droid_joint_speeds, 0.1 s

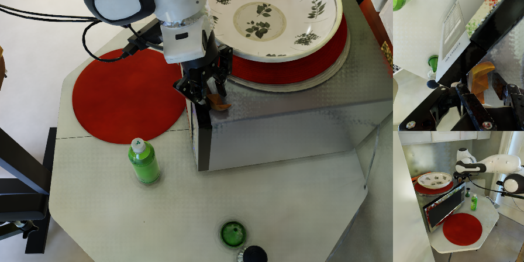R joints -9 48 0 -51 -12 117 43, 831 -172 320, 27 -22 -94, 75 66 6, 42. Camera 778 -551 917, 2 45 -89, 100 -5 0

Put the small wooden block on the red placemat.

[0.00, 0.01, 0.00, 0.02, 0.00, -0.01, 0.00, 0.98]
